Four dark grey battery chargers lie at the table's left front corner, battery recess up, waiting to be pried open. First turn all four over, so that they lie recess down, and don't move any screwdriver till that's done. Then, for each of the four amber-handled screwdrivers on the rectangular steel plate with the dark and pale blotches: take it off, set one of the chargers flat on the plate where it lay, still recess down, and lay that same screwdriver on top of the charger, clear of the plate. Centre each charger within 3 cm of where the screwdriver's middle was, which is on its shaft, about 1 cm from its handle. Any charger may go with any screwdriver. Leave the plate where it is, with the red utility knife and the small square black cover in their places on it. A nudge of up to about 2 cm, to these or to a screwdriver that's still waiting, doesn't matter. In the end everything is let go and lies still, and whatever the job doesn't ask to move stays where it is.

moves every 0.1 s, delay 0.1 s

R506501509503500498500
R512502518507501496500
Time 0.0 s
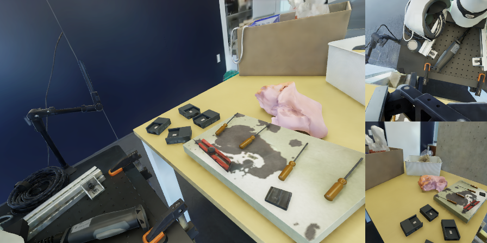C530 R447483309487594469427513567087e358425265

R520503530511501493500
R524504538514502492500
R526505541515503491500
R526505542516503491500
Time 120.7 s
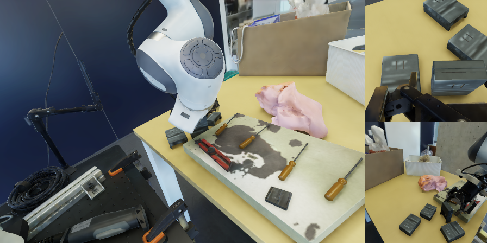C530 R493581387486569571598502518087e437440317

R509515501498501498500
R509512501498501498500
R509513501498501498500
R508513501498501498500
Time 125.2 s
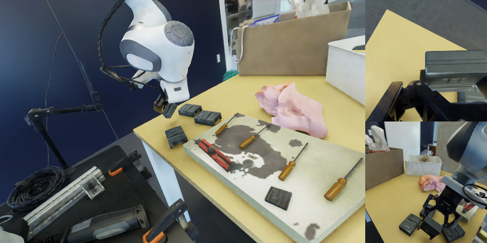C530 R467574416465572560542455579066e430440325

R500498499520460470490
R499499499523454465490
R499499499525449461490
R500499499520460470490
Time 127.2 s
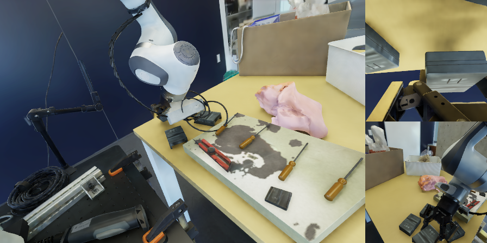C530 R464586417461571559415497447066e440448325

R504515503501496498490
R503514502501497498490
R502513502501497498490
R502512502501497499490
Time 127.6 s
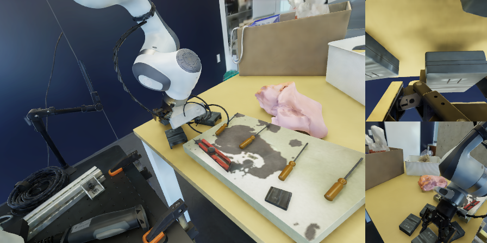C530 R463590418460571559416499445066e442452326

R502511502
R503511501
R503511501
R503508500
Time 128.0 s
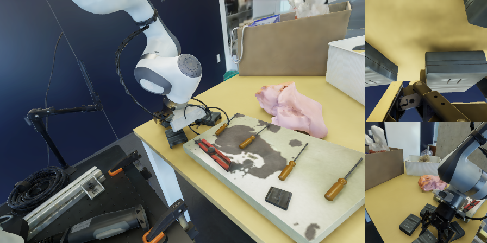C530 R463593418460570559417499444066e443454327

R503505500
R503503500
R504501500
R503501500
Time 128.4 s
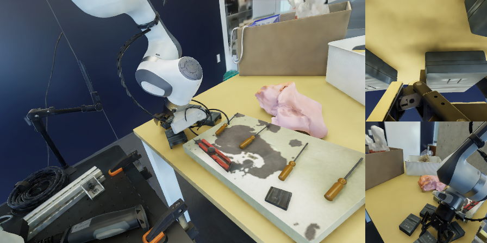C530 R463594419460570559417499444066e444455328

R503501500
R502501499
hold
hold
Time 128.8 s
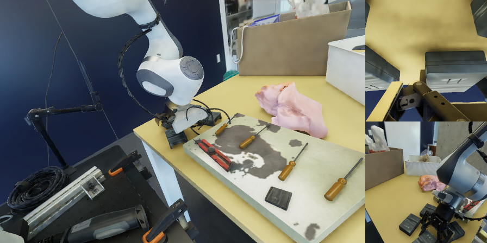C530 R464595418460571558417500444066e445455328

hold
hold
hold
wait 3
R499499500500500500521
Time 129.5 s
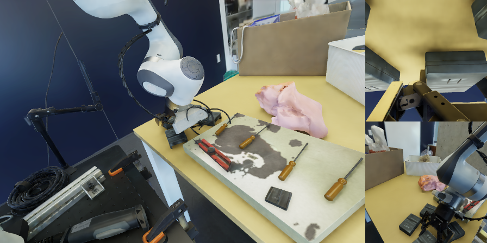C530 R464595419460571558418500443066e445456327

R499498500500500500521
R499498500500500500521
R499497500500500500514
R500486498499501500505
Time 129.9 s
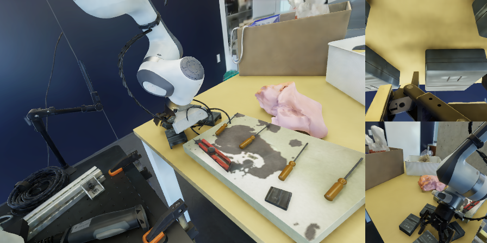C530 R464595419460570558418500443087e445455327

R501475497
R509469490496507498500
R515465481493513497500
R520471471489519496500
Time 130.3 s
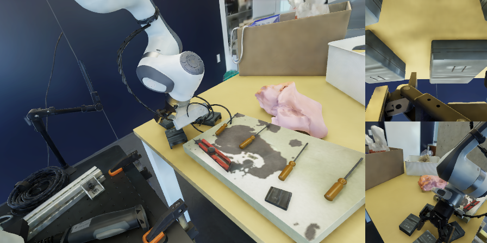C530 R467589419463571559416501446087e443452326

R524478464486523495500
R525485461485525495500
R525489461484525495500
R524491462484526496500
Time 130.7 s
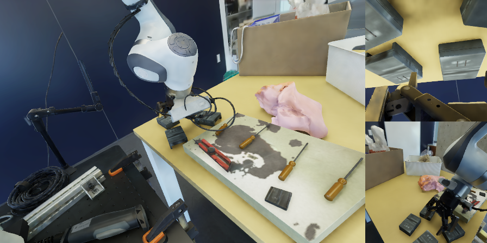C530 R477585411479580556406500465087e438445324

R524491464484526496500
R524490464484526497500
R525490464484525498500
R526489464484525498500
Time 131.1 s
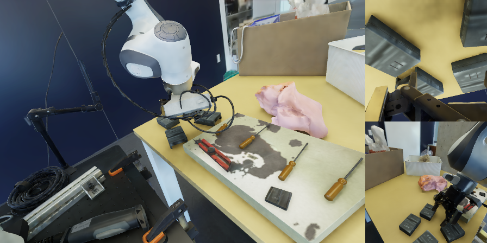C530 R484584403492587549401499486087e434442324

R526489464484525499500
R526489465485526500500
R525489466485526500500
R525489467485526501500
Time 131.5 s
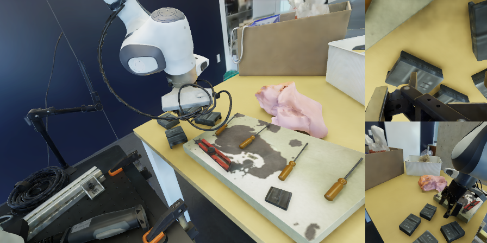C530 R495582392503594533401498512087e429440327

R524489467486526502500
R523490469487526504500
R524489470487526505500
R526490473488524505500
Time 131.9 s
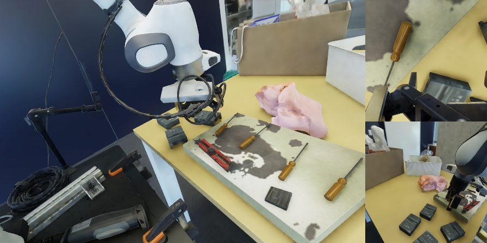C530 R503581382506598518407499536087e425439329

R525492477489522505500
R522496483491519504500
R519500487492516503500
R516502491493513503500
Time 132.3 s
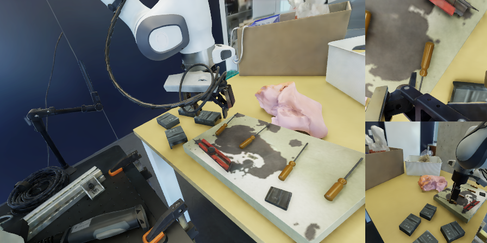C530 R509578374504600508415499553087e424440331

R514502493494511503500
R512501495495510502500
R510500496496508501500
R508502498496507501500
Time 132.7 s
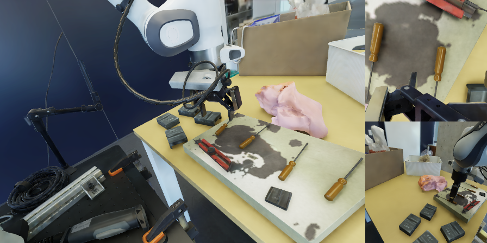C530 R513579372501600504420499560087e426442333

R506504499496506501500
R506506499497505501500
R506506499497505501500
R505504500498504500500
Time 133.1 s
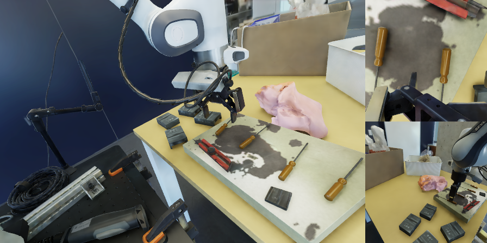C530 R514580371500600502422499563087e426444334

R504501501498503500500
R503499502
R503498502
R502498502
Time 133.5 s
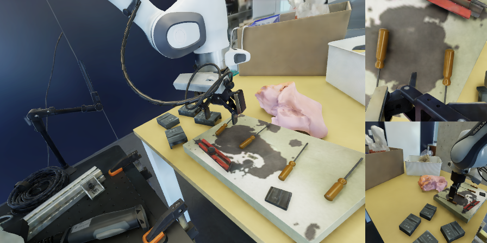C530 R514581370500600501423499564087e427445335

R502498501
hold
hold
hold
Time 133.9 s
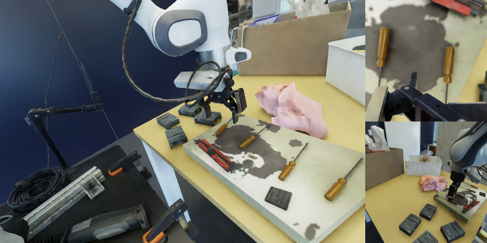C530 R515580371500600500424500565087e427445335

hold
hold
hold
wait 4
R499505501500500500460
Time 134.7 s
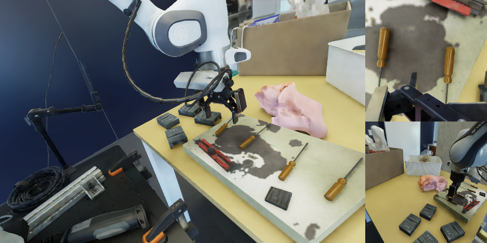C530 R515581371500600500424500565087e427445335

R499509501500500500460
R499512502500501500460
R500513503501501500462
R500512505501501500472
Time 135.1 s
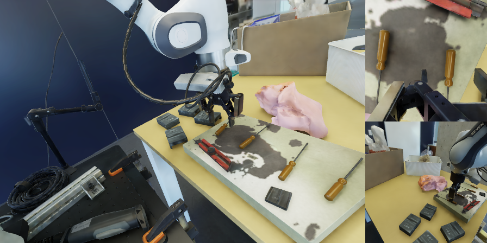C530 R514583370499600498424501565054e427446336

R501512505502501499482
R502512506502501499491
R503512505
R504509506503501499500
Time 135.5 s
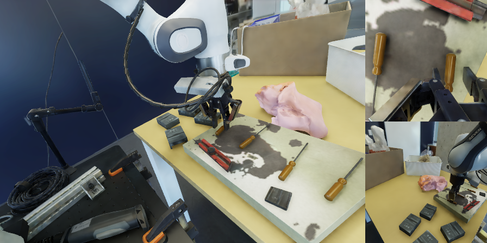C530 R514585370499600497424501565036e427448337

R504507506503501499500
R505505506504502498500
R504504505504502498500
R504503505504501498500
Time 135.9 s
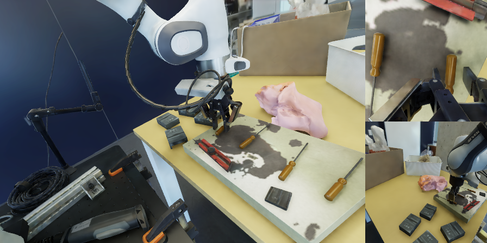C530 R514586370499600497424501565036e428448338

R503503505503501499500
R502503503
R502502502
R502501501
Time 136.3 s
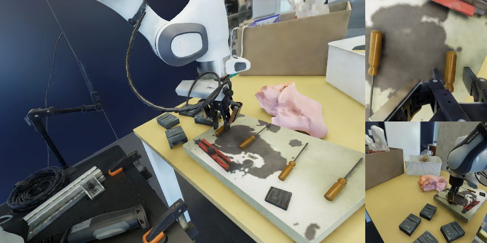C530 R514587371499600499425500566036e429449337

hold
hold
hold
R500500500500499500464
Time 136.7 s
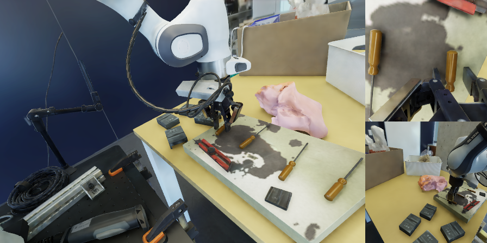C530 R515587371500600500425500566036e429449337

R500501500500500500464
R500500500500500500467
R500500500500500500477
R500499500500500500486
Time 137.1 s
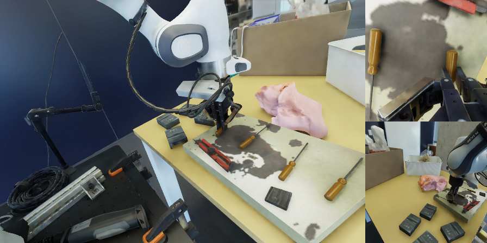C530 R515587371500600500425500566013e429449337

R500499500500500500487
R502490504500501500487
R504482509
R510480520500505500490
R513480529499508501490
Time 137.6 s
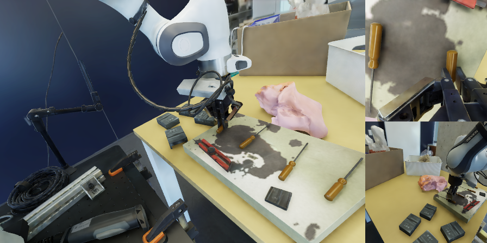C530 R517585374501600501425500566013e429449337

R515485534498510502490
R518492537497510501490
R520499538496510501490
R521504538496511501490
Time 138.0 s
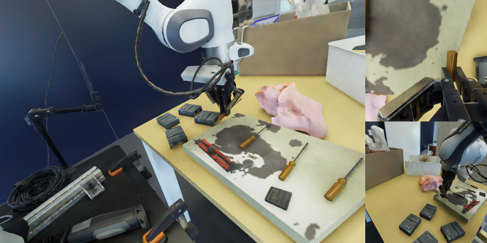C530 R522580386501600504431498572013e430453340

R522507538495511501490
R523508538496511501490
R524511537496511501490
R524513535496511502490
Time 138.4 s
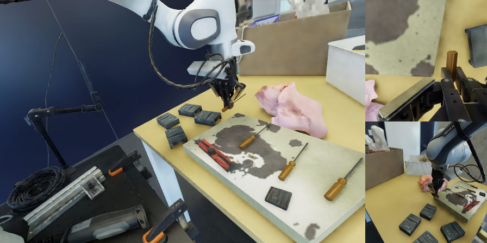C530 R527582398501600503438498578013e434462344

R518512524496508502490
R513518516496506501490
R509522509496505501490
R505523506496504501490
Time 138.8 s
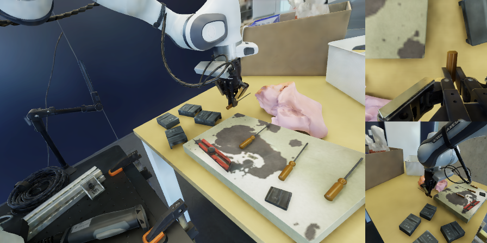C530 R532587405501600503442499581013e438473346

R502517503497503502490
R500514501497503502490
R499511500497503502490
R498509499497503502490
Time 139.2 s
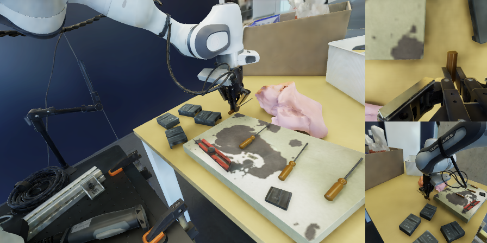C530 R534593406501600502443499582013e440478347

R497508499497502502490
R496507499497502501490
R496507499497502501490
R497508499498503501490
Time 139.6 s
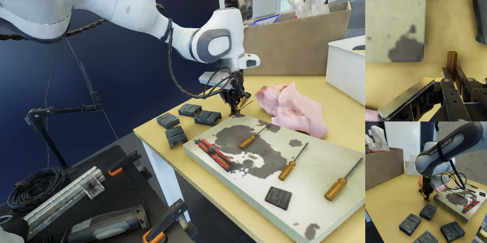C530 R534595406501600502443499582013e440481347

R497507499498503501490
R498505499498503501490
R499502499498502501490
R499500500498502500490
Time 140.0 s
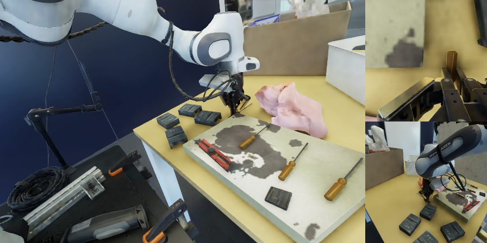C530 R533597406500600502443499582013e441482347

R498499499498502500490
R498500499498502500490
R498500499
R498499498
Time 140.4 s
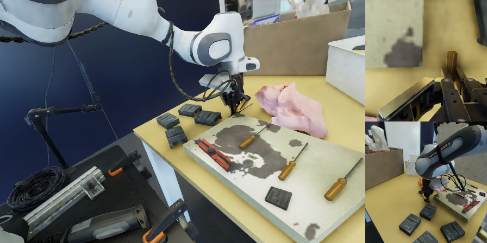C530 R533597406500600502444499583013e441482347

R498499498
R498499498
R498499499
R498499499
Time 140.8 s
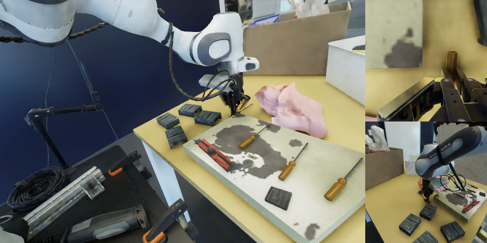C530 R533597406501600500444500583013e441482347

R498499499
hold
hold
hold
R499499500500500501540
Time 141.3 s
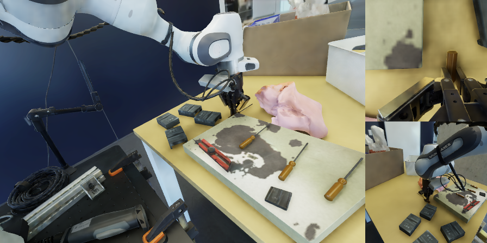C530 R533598406500600500444500583013e441482347

R499498500500500501540
R500498500500500500540
R501497499500500500540
R501486499500500500540
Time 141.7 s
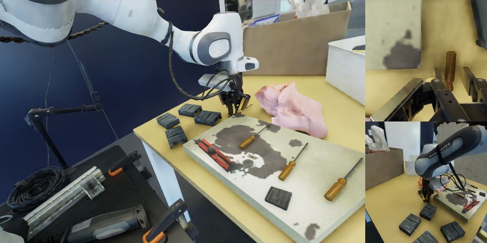C530 R533597406500600500444500583037e441482347

R501475499500500500540
R496465499500506500536
R491459499500511500527
R483467498499518501518
